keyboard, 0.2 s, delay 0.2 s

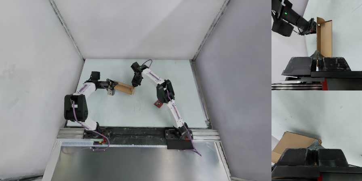R -28 931 583, -25 95 17, 91 29 -30, 0. L -161 835 549, 88 41 23, -22 78 -58, 1. Camera 985, -1 87 50, 100 1 0

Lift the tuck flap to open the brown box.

R> a2 r3 w2 L> d1 r4 w4 x1
